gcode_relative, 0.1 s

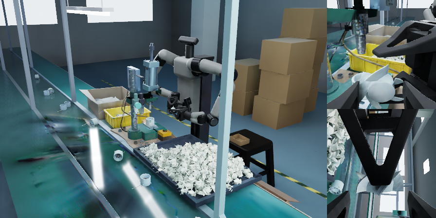R 256 157 197, 69 72 -3, -2 7 100, 57. L 252 189 196, 26 -96 10, -97 -26 -1, 42. Camera 1281 1545 823, -54 -77 -34, -82 57 0

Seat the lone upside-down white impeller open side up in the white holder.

T1 G91 G1 X-0.5 Y2.6 Z-0.2 A0.0 B0.0 C0.0 S56.7
T2 G91 G1 X0.0 Y0.0 Z0.0 A0.0 B0.0 C0.0 S37.3
